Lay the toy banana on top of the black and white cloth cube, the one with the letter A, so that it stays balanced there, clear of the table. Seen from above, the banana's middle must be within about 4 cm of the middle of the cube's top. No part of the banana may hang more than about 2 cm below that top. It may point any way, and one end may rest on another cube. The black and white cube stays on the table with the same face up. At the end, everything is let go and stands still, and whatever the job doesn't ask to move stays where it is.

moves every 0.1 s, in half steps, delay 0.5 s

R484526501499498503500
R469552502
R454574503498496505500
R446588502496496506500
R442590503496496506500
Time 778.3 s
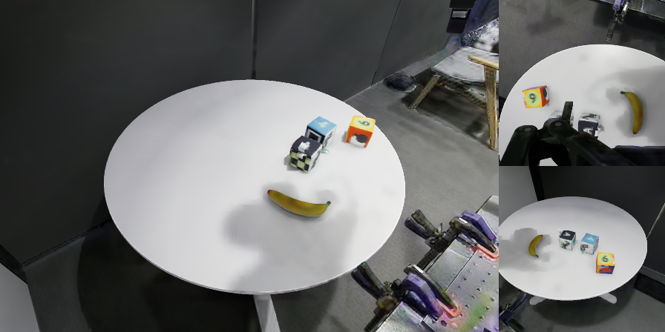C544 R582537371523597507445519418084e641465272

R454564501498498505500
R456562500498498505500
R452564502498498507500
R448574501499498509500
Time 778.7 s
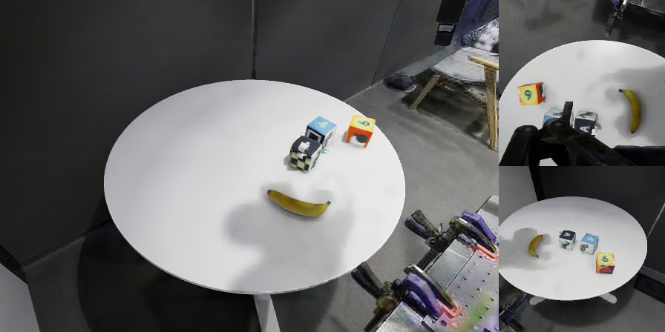C544 R578545372521597507447518417084e639464275

R458560500498498507500
R457564498498498505500
R453568499498498505500
R447578499496498508500
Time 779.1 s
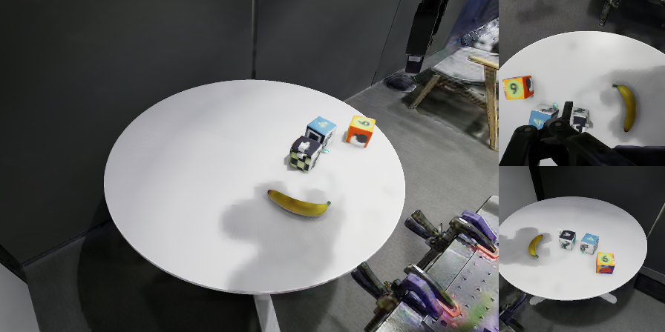C544 R572556373519598506449516415084e635463279

R458562500498500505500
R458566500498500505500
R454568501498498505500
R449578500496498508500
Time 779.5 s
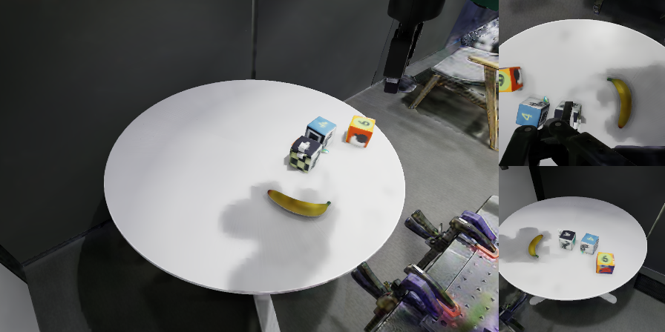C544 R567565373517598506451514414084e632463283

R460562499498498505500
R458566500496498506500
R456570500496498506500
R450580502496498508500
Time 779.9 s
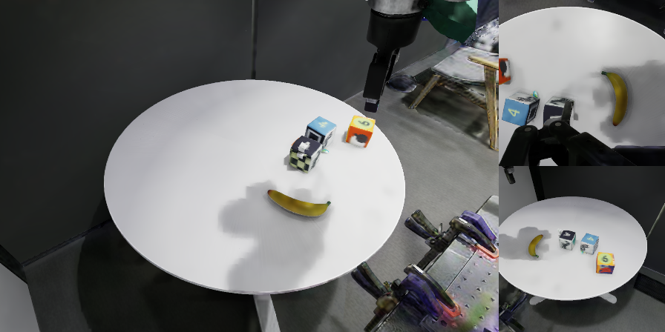C544 R561575374515599506452512413084e627463289

R460562501498498505500
R460568501498498505500
R456570502498498505500
R451578504496496508500
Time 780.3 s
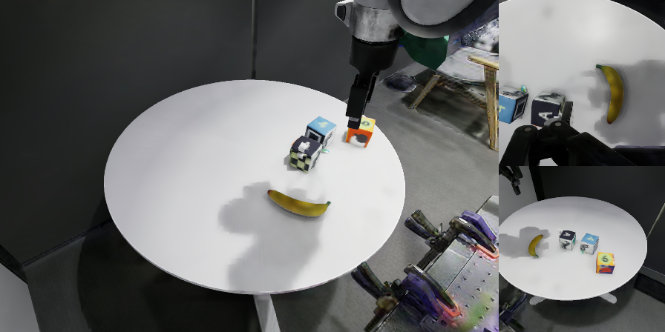C544 R555586374512599505454510412084e621464295

R459562503496498506500
R458568506496496506500
R455572509496496506500
R448580509496494508500
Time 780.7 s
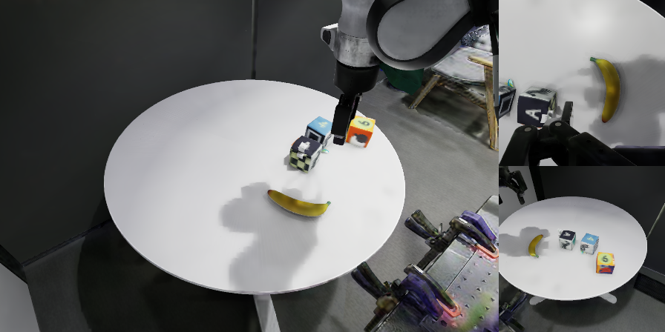C544 R551595374510599504455508411084e615466301

R458564508498494505500
R458570508498494505500
R458574508496494506500
R458580508496494508500
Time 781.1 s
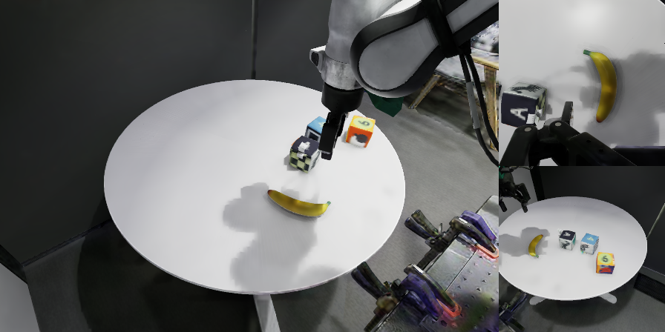C544 R546607374507600503456506410084e608469307

R463568508496494506500
R469562508498494505500
R474554511498496505500
R478546510498496505500
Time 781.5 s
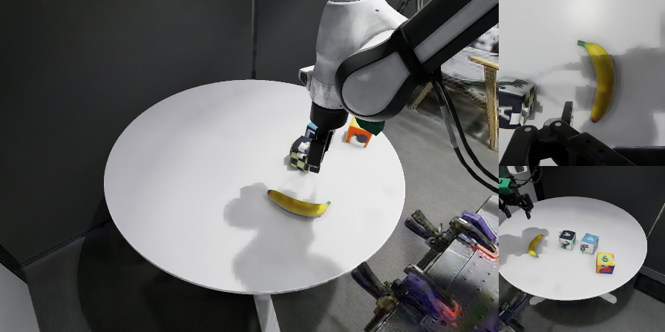C544 R542616374505600502458504410084e603473313

R480540509498496505500
R482534508
R484528508
R486524507
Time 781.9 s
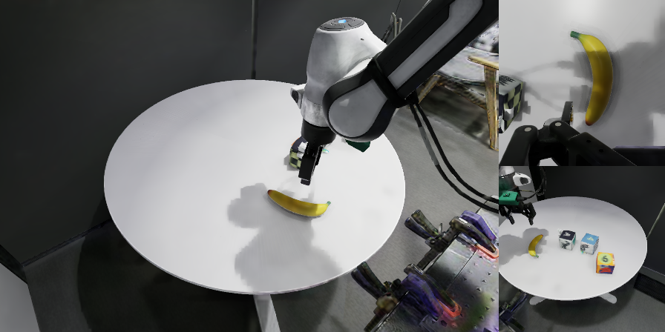C544 R538627374503600501459502409084e597478319

R486522507
R486522507499496504500
R486522507
R487516506
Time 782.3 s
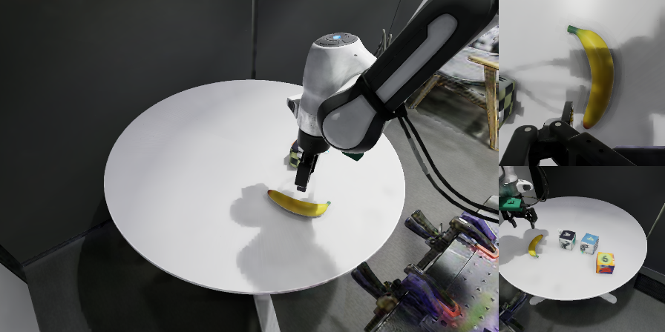C544 R537633375502600501460501408084e594482322

R490510508
R492504507
R492502507
R492500507
